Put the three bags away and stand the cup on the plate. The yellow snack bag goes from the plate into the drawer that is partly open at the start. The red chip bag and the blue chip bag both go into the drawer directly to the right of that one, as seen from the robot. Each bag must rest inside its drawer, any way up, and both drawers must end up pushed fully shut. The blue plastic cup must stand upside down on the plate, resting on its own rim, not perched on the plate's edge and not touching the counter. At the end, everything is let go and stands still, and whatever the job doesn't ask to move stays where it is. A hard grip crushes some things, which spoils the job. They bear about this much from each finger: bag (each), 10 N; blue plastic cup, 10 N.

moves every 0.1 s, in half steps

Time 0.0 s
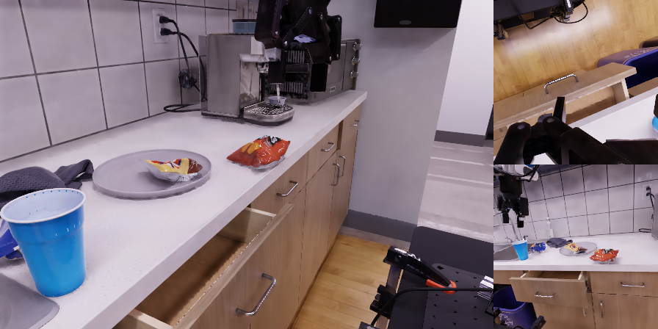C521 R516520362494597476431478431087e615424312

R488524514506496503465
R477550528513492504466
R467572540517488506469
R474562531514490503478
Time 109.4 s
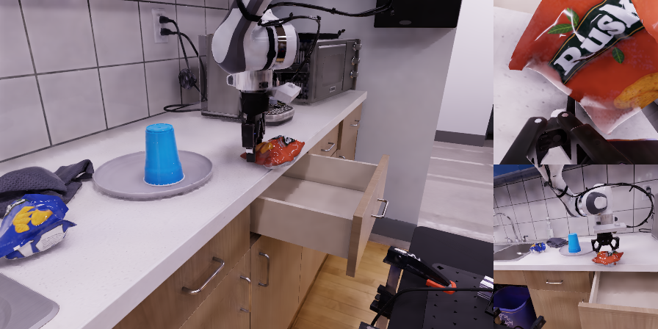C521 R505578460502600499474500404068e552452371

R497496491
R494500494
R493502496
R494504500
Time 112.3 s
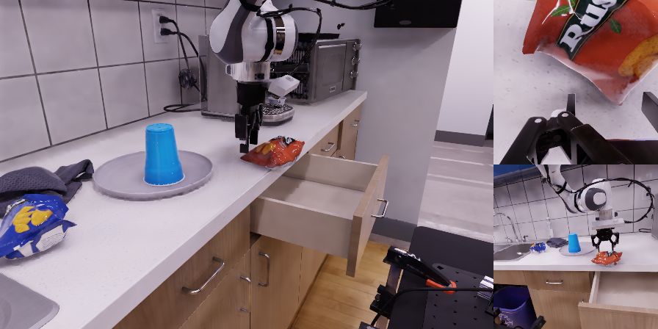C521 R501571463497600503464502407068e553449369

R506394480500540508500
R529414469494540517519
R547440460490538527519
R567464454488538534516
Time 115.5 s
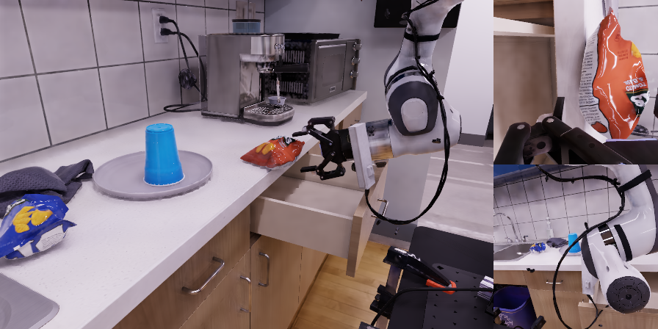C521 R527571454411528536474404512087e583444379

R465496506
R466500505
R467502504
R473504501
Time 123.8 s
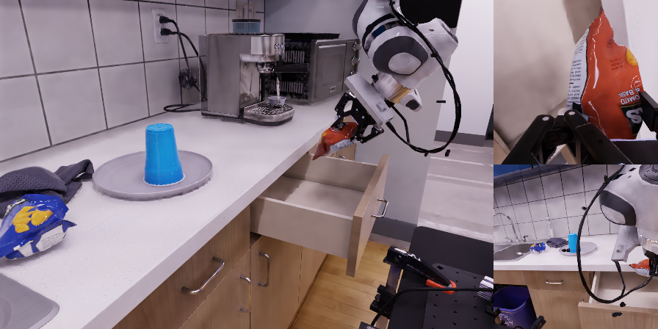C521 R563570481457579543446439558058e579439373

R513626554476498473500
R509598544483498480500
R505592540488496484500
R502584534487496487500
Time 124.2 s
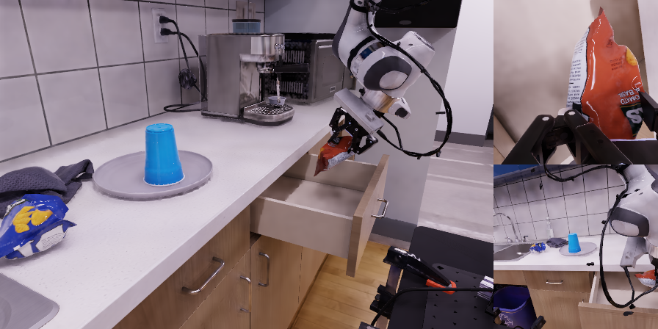C521 R563581486464586537441449562058e574448380

R502580531489496488500
R501576527490496490500
R500570523492496491500
R501562518492496491500
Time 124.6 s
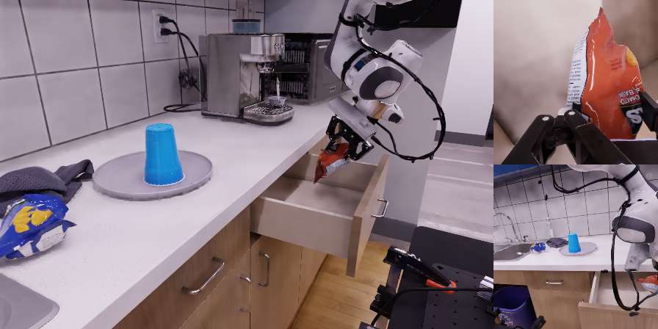C521 R563588489467588534439453564058e571453384

R501556513493496493500
R501552510494496494500
R500552506496496496500
R501552504496496496500
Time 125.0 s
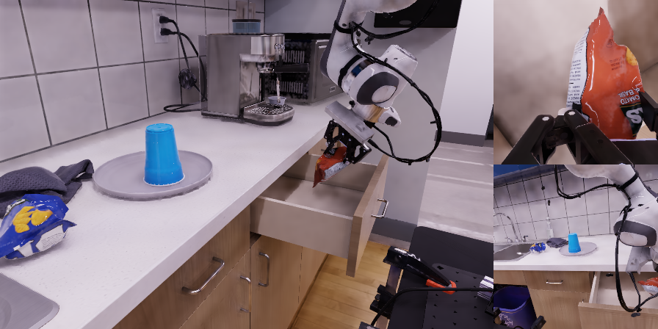C521 R562590490469589533439455565058e570456386

R501552504
R501546504
R500542503497496497520
R500536503499498499520
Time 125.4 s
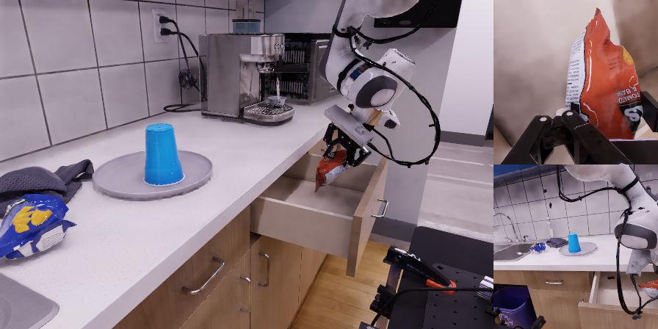C521 R563593490469590532438455565066e570458387

R499534501497498500516
R499532501497498500508
R499532501
R497530500
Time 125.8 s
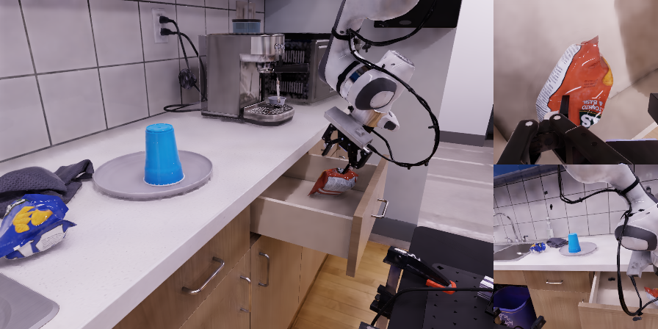C521 R563595490470590532438456565078e569459388

R497524500
R499512501
hold
R503494503
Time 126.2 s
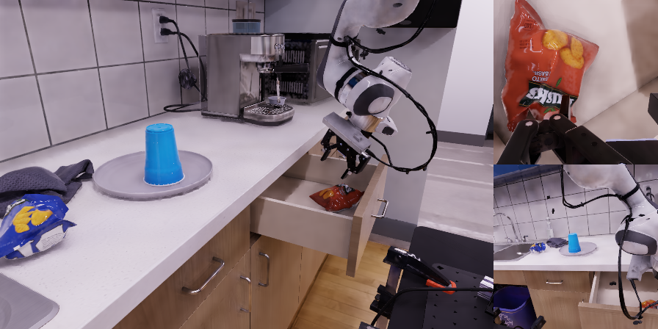C521 R563598490470590531437457565078e569461389

R501492501
R500494497
R497494494
R496496493
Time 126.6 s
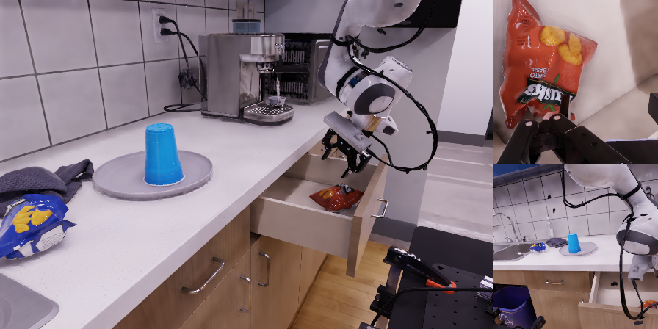C521 R563598491470590531438456565078e569461389

R497496494
R497496494
R500494494
R500494494
R500496494
R500496494
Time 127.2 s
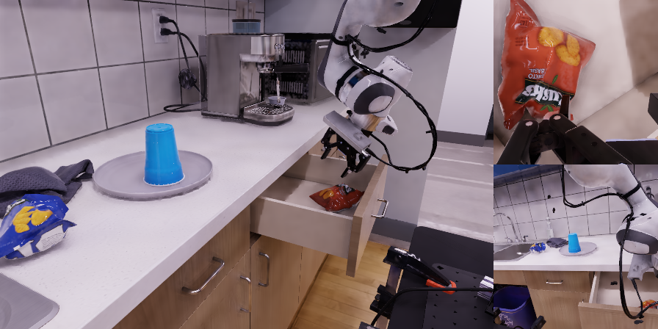C521 R563597491469590532438456565078e570461389

R500498492
R502500493
R500500494
hold
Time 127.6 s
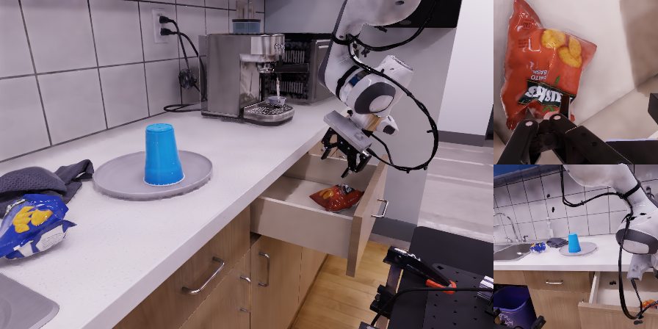C521 R563597490469590531438456565078e570461389

hold
R506482494
R512466489
R514434483494498494500
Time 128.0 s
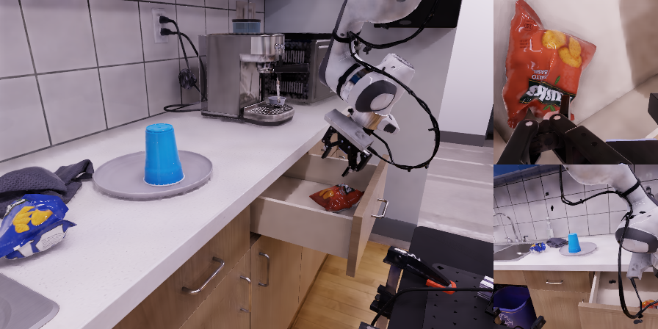C521 R563595490469590531437456564078e570459387

R516410482489500488500
R509384480482502481500
R499368479475506477500
R492402483482506481500
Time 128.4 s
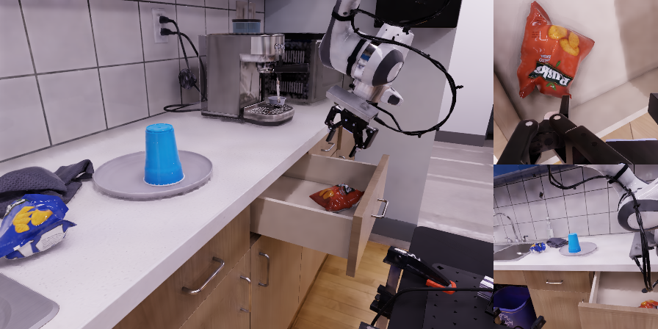C521 R565582488475594523432466565078e569451381

R493442487489508488500
R500482492494508494500
R507504496494508494500
R507508502497506494500
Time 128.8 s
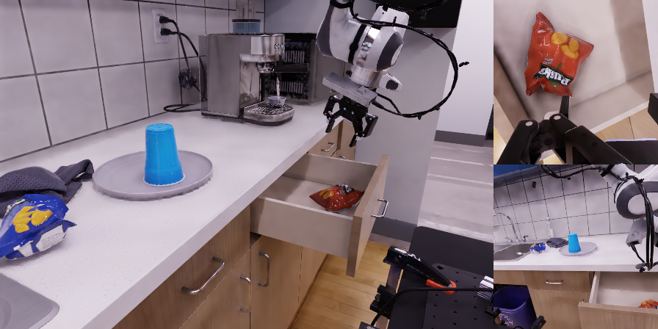C521 R564574486478596519432471567078e567447377

R503504506499506496500
R498502510
R497504508
R500504508
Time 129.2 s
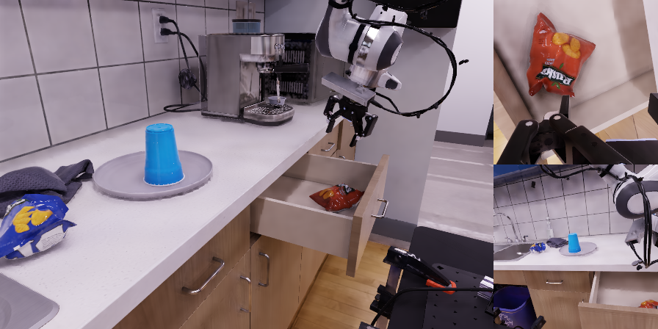C521 R564574486480596519433472569078e567447376

R500504508
R501504510
R501502510
R500500508
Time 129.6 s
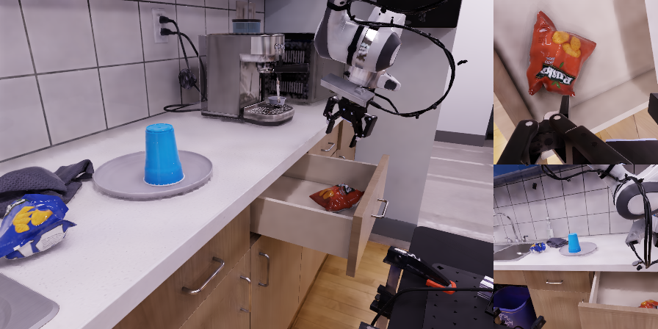C521 R564575486481596519433473569078e566448377

R500500506
hold
hold
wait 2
R485486479500484497500
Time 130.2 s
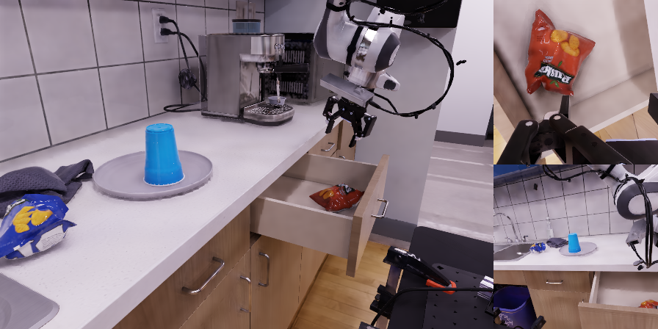C521 R564575487481596519432473569078e566448377

R467474457500468494500
R450462437502452493500
R436450420502444493500
R435444407500442494500
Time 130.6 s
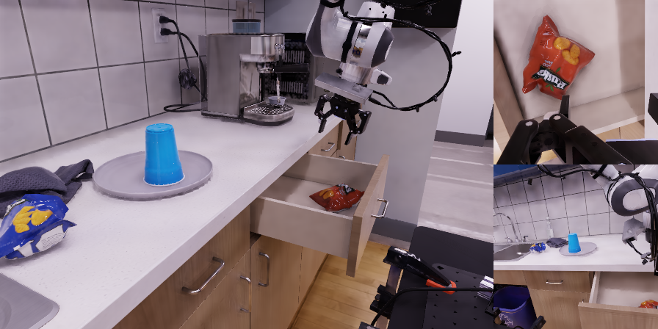C521 R559573484483597517421476557078e565446374

R438442399500440494500
R444442396499440493500
R447444396499438493500
R447444396499438493500
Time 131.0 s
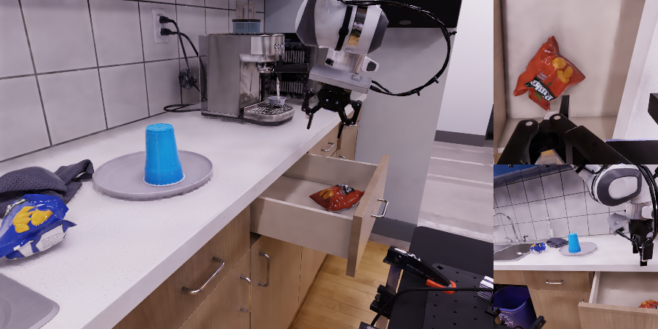C521 R550566474484598512407481533078e566439366

R447446396499438493500
R447446396500438494500
R447446396500438494500
R465460417499456499500
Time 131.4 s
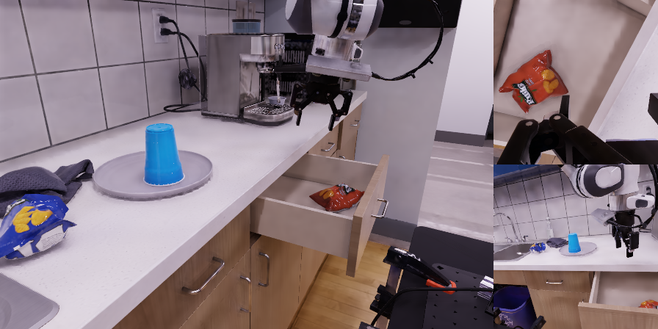C521 R541559463487599509401487505078e569433359

R463462419497458497500
R462462417499456496500
R465466423499458496500
R455466416499460499500
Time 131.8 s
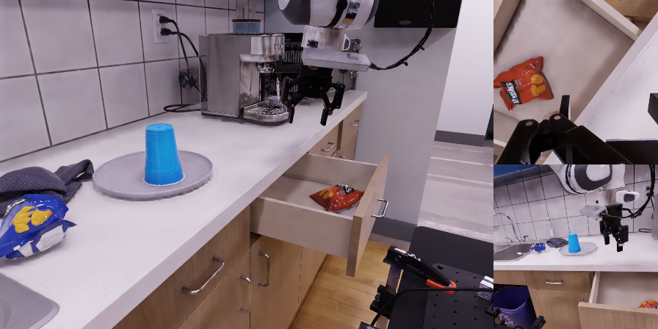C521 R534555454490599506401491486078e572430353

R451466411499460499500
R445464406499458499500
R441466401499460499500
R435466398497464500500
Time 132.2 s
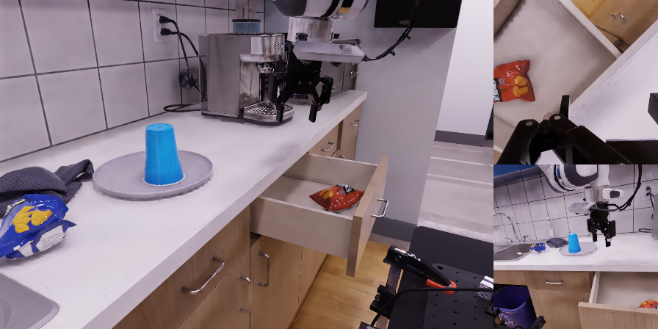C521 R527551446492600505404493471078e574427348

R435470398497468500500
R453476417497476500500
R452480419499482501500
R449482416499486501500
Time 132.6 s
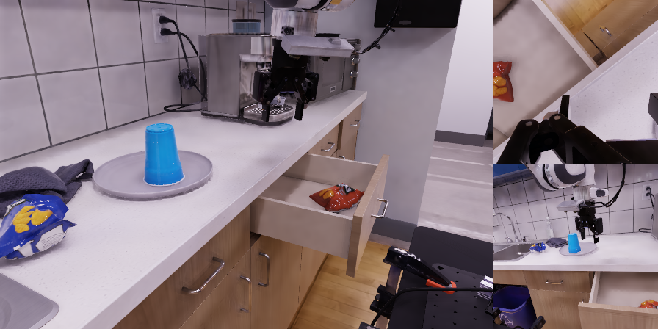C521 R518548435492600503409494459078e576426344

R441482407499488501500
R452484419499490501500
R449486419499492501500
R449488419
